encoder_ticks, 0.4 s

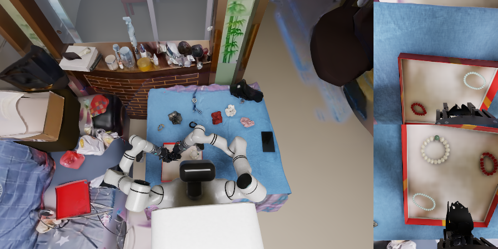R joints 67 113 -113 -81 -116 -82 335, 281 107 145, -3 47 -88, -100 -5 1, 31. L joints -25 -95 95 103 111 97 -311, 278 134 121, 2 -44 -90, 100 4 1, 42. Camera -157 28 1395, 46 -1 -89, -6 -100 -2
2805,3331,760,1124,732,1113,5864,31,1761,972,3126,3222,3310,3150,-1490,42

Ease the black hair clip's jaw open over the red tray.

2753,3380,722,1149,711,1290,5876,0,1687,1050,3145,3171,3312,3229,-1452,0
